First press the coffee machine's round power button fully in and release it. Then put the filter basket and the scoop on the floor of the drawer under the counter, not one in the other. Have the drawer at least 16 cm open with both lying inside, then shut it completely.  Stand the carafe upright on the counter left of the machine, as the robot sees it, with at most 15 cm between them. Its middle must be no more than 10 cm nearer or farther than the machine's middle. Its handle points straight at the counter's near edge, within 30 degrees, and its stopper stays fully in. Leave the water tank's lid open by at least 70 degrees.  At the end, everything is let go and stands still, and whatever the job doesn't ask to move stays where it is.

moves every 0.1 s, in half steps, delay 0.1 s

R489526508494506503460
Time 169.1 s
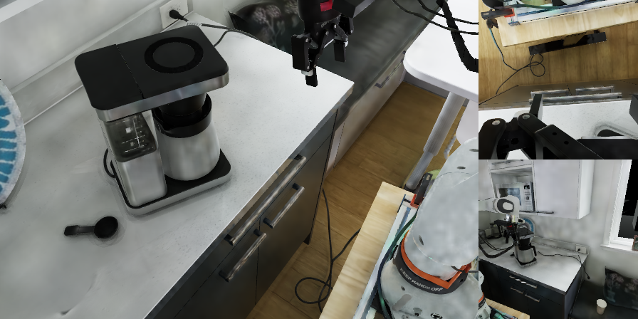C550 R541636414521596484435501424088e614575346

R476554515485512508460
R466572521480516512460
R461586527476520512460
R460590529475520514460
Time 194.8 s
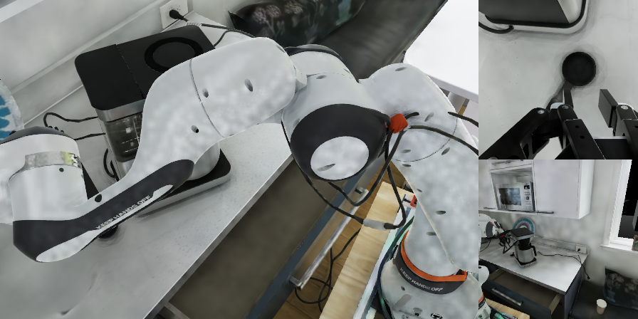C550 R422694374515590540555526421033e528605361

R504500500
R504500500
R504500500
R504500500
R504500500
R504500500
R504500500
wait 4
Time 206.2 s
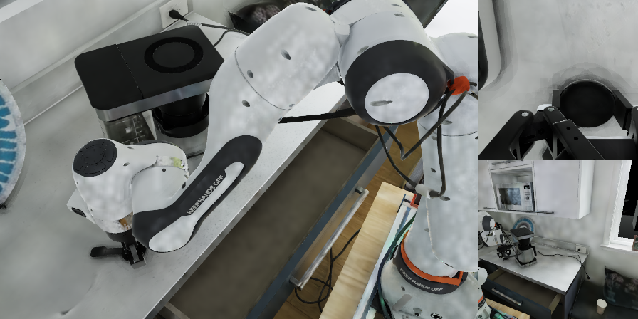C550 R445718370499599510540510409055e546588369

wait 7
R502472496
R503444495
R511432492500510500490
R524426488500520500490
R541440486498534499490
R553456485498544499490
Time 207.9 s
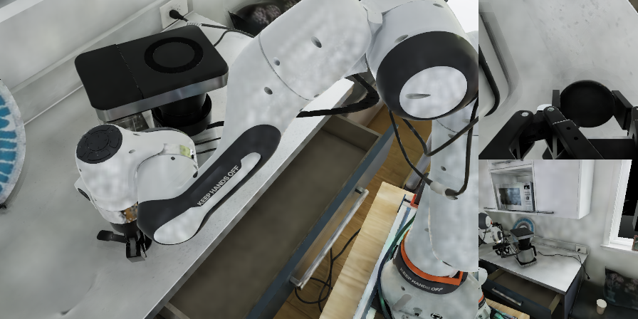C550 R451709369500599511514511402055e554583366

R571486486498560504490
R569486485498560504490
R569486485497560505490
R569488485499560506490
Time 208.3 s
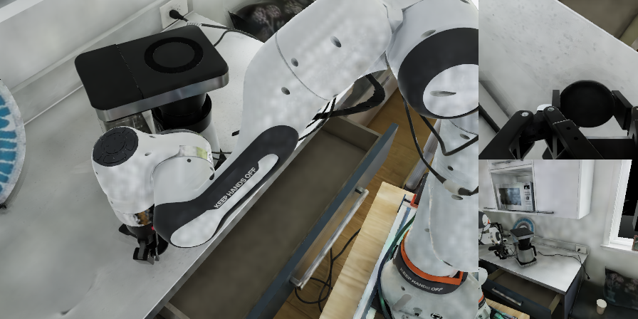C550 R459709367503599511485511402055e559580364

R570490483498560508490
R571490481498560508490
R575490478496558507490
R578490476496558507490
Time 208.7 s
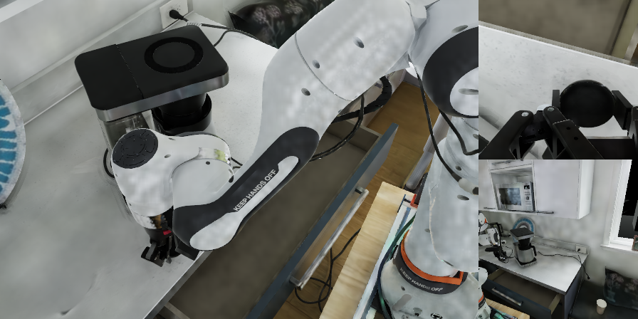C550 R468709366504599510458511410055e564577362

R583492472495558509490
R588494467495560509490
R595498457493554510490
R598500452491550509490
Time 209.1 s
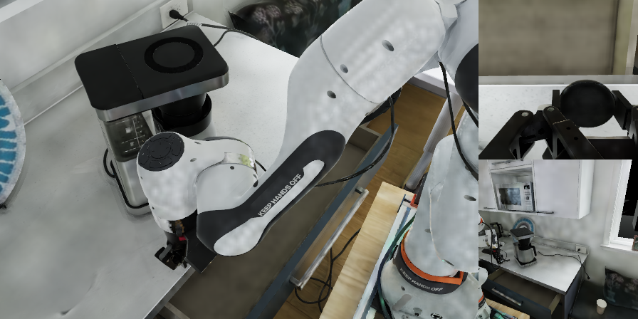C550 R478710363504600507435508425055e572575360

R593500452491544509490
R589514452493538510490
R583528454493534510490
R567530463494526508490
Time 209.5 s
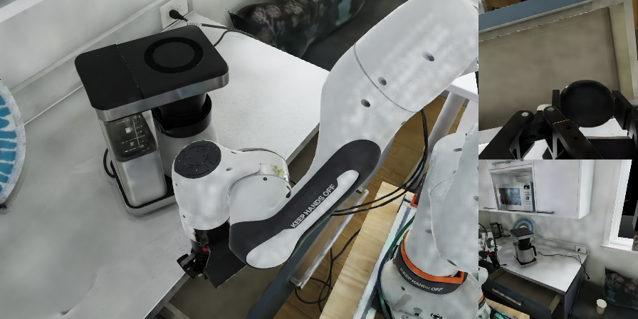C550 R490713356503600503421504439055e580573357

R549548476494520506490
R528564485497514505490
R517566489498510504490
R509582491497508501490
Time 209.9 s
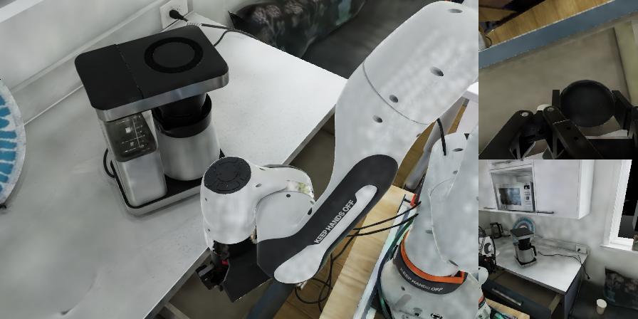C550 R497720353500600501416500446055e580573356

R503592495
R499592497
R492598502
R486600506
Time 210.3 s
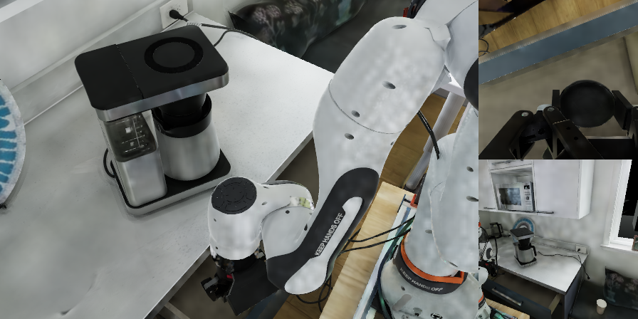C550 R499731352500600501415500447055e569576359

R482588509
R475582509
R474572507
R472562506
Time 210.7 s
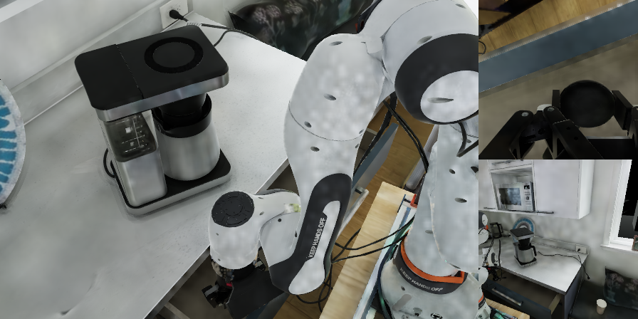C550 R498743354500600500415500447055e555582363

R475552505
R478542504
R483534502
R486530501
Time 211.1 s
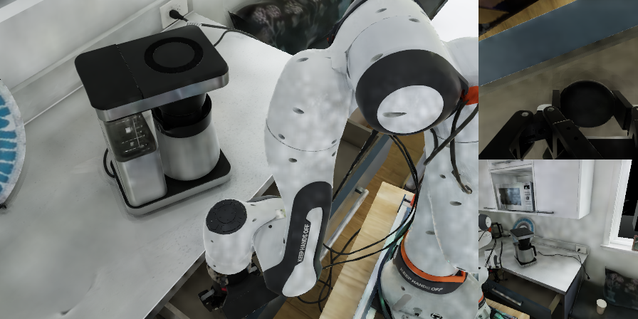C550 R496751355501600499415500447055e547587364

R490526502
R490524502
R490524502
R490522502
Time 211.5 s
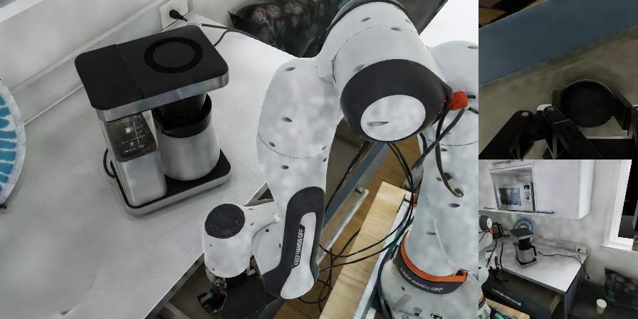C550 R495754355501600499415500447055e544589364

R491516500
R493510501
R493506501
R493502501
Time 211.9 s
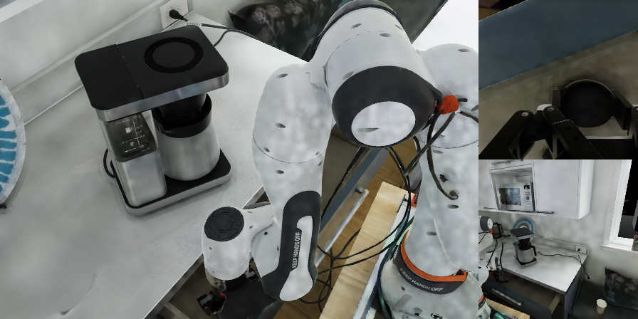C550 R495756355501600499415500447055e542591363

R492502502
R493502501
R495502502
hold
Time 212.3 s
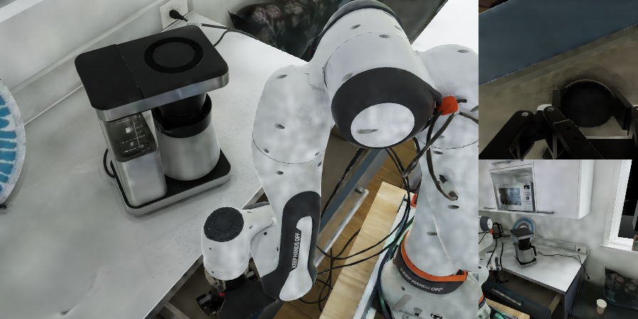C550 R494756355500600500415500448055e541591363

hold
hold
hold
hold
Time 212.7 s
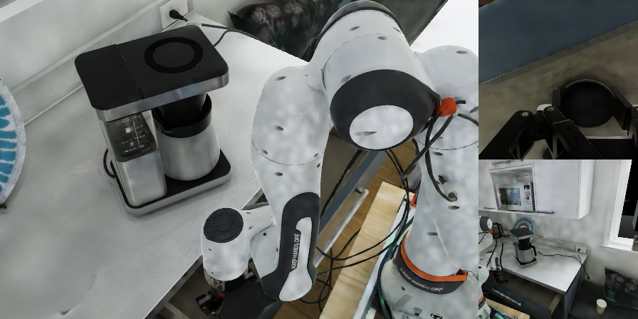C550 R494756355500600500414500448055e541591363

R500500500500500500534
R500500500500498500534
R500500500500498500534
R500500500500500500527
